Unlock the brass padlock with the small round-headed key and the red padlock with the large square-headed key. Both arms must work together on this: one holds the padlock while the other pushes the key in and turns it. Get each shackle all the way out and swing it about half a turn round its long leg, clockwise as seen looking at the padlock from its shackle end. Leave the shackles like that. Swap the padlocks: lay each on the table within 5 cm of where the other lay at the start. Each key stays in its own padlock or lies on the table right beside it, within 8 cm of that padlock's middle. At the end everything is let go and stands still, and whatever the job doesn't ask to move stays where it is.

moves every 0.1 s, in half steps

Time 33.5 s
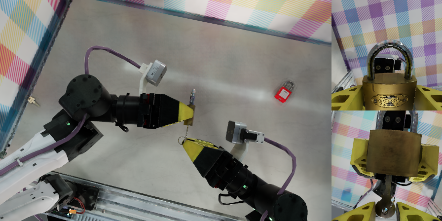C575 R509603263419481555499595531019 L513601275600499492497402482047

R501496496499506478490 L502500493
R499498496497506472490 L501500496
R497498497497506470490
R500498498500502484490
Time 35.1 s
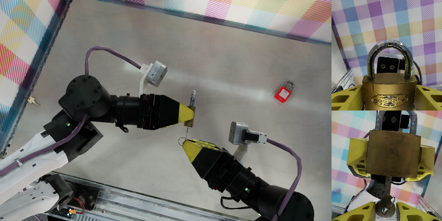C575 R509603263418490557508595529019 L513601275600499492497402482047

R504498501503498505490
R502498501503498505490
R502500501504498509490
R500502500505496513490
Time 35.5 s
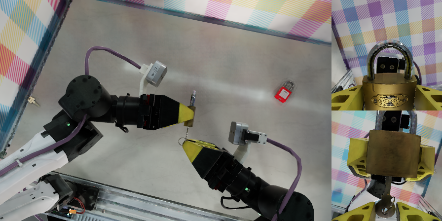C575 R509603263418489556507595529019 L513601275600499492497402482047

R500504498506496517490
R498506499507494519490
R497508497507494519490
R497510497504494517490
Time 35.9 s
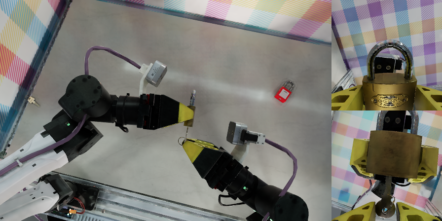C575 R509603263419480555500594533019 L513601275600499492497402482047

R495512495502492518490
R494514493502492516490
R495514495499494504490
R494516493496498493490
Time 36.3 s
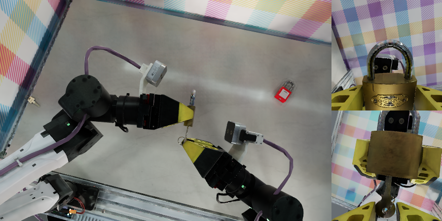C575 R509603263420474554494593535019 L513601275600499492497402482047

R495518495494500483490 L501502498
R495520495492502475490
R493516498492498483490
R491514498494496493490 L500500508
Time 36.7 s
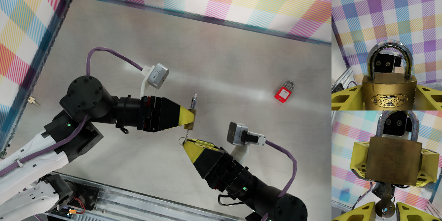C575 R510603263419480556500594534019 L514601273599499489497402482047

R493512496497494503490 L498500509
R493508496498492509490 L499500511
R492506494499490513490 L499500511
R491504490500488516490 L499500511
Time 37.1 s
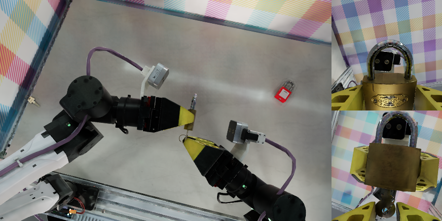C575 R510603264421477556497594534019 L514601273599499489497402482047

R492504485499490504490 L500500510
R491504482498492492490 L500500510
R491504482496494483490 L500500508
R491504482494494477490 L500500510
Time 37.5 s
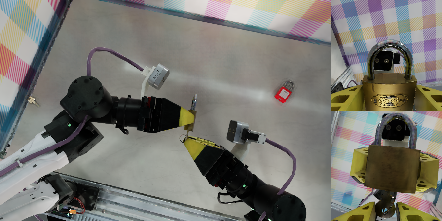C575 R510603264421479557498595532019 L514601273599499488497402482047

R490506486496494484490 L500500508
R490508486500492494490 L500500508
R491510488502490501490 L500500508
R489512488503488505490 L500500508
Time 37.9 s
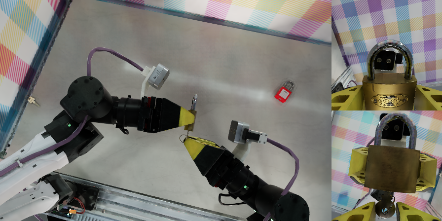C575 R510603264420482558501595531019 L514601273599499489497402482047

R489512488503488505490 L500500506
R490512486503488505490 L499500504
R490512484501488504490
R489512482500488502490
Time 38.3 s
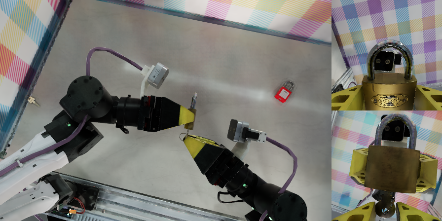C575 R510603265421479558499595532019 L514601274599499490497402482047

R489512482500488500490
R490512484500490500490
R490512484500490498490
R490512486500490498490
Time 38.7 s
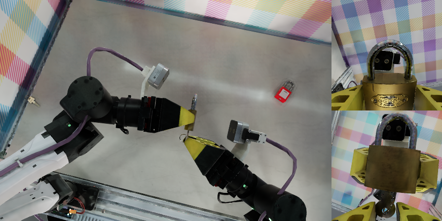C575 R510603264421477557497594534019 L514601273599499489497402482047

R491512488499490496490 L499500504
R492512492497492497490 L499500504
R492512492497494497490 L500500506
R492510494497494497490 L500500506
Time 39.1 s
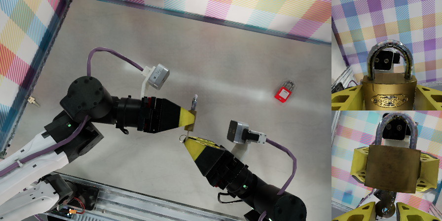C575 R510603264420477556497594534019 L514601273599499488497402482047

R493510496496494499490 L500500506
R494510500496494501490 L500500506
R494508501495494503490 L500500506
R493508506493496506490 L500500506
R493508506491502498490 L501500504
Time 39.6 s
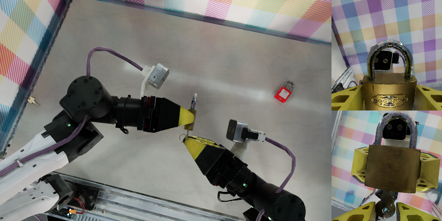C575 R510603264420476555494594534019 L514601273599499489497402482047

R494508508492508492490
R495508512490516486490
R494506516489522482490
R496504517491516488490
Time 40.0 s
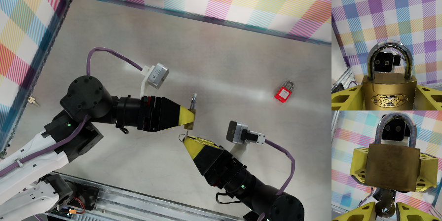C575 R510603264422479559499595532019 L514601274599499490497402482047

R499504521492508492490
R500504518495500497490
R501504520496498499490
R499504519 L501498498
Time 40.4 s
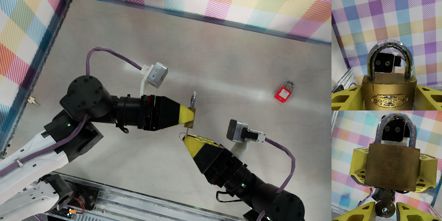C575 R510603265421479558499594533019 L514601275600499491498402482047

R498502515 L500498494
R497502513494502500490 L500498492
R497502513494502500490 L500498492
R497502513493502498490 L500498492
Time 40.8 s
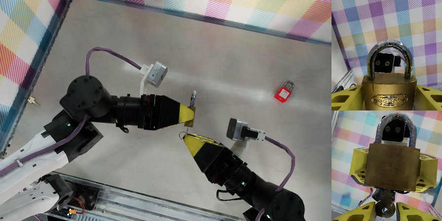C575 R510603266421478558498594533019 L514601275600499492498402482047

R497502513493502498490 L500498492
R499502511493502498490 L500498494
R500504508496502499490 L502498491
R500504506 L502498491
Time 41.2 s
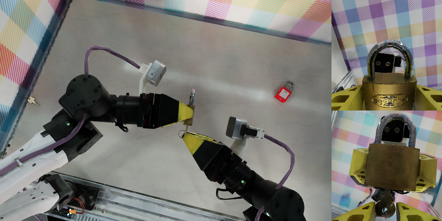C575 R510603266421479558499595532019 L513601276600499493498402482047

R501502506 L502498491
R499504504 L502498491
R503504505497498503490 L501498489
R506504507498494509490 L503498489
R510506508499492513490 L503498489
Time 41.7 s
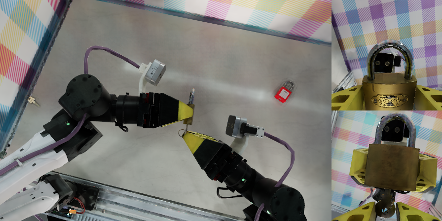C575 R510603267420479556497595531019 L513601276600499494498402482047

R512506507501490514490 L503498487500506500490
R511504503500500506490 L502498483500510500490
R509504502498512499490 L503498479500512500490
R507502502496522491490 L502500477500512500490
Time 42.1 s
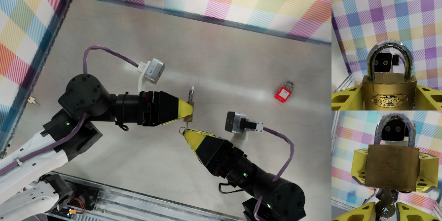C575 R510603267419477554493595530019 L513601277600499495498402482047

R510500506495530487490 L503498479500512500490
R509498512496532483490 L502498483500510500490
R511498518497534480490 L503498487500506500490
R514500521500524490490 L504500491
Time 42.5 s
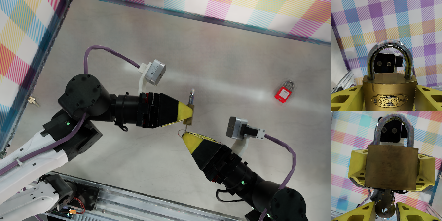C575 R509602266422484560502596528019 L513601276600499492497402482047

R518502522502516500490 L504500491
R520502524503506505490 L504500491
R520502522504500509490 L504500491
R519500520504502509490 L503502489
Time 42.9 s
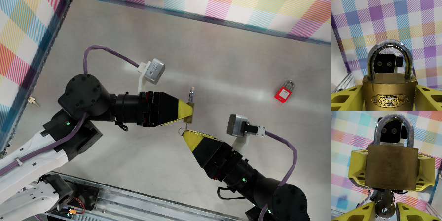C575 R510602268420484558501596528018 L513601277600499495498402482047

R518502514504506509490 L502500485500508500490
R516502513504510507490 L503500481500510500490
R516504513503512505490 L503502479500510502490
R516504513503512503490 L503504479499510502490
